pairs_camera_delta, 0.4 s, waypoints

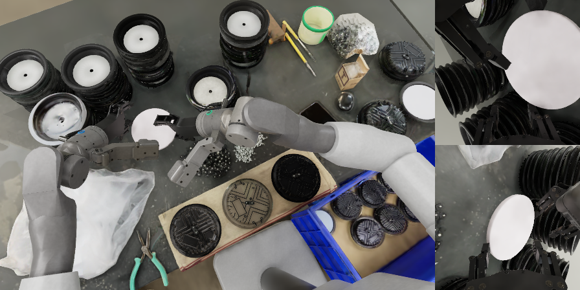R -123 -40 699, -70 0 72, -65 -44 -62, 63. L -227 -79 713, 21 -46 86, -18 85 50, 44. Camera 790, -1 -32 -95

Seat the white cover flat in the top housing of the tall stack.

R: position x=+17 y=-15 z=-7 rotation rx=+0.4 ry=-0.4 rz=+0.1 grip=-1 | L: position x=+25 y=-12 z=-3 rotation rx=-0.1 ry=+0.5 rz=+0.7 grip=+1
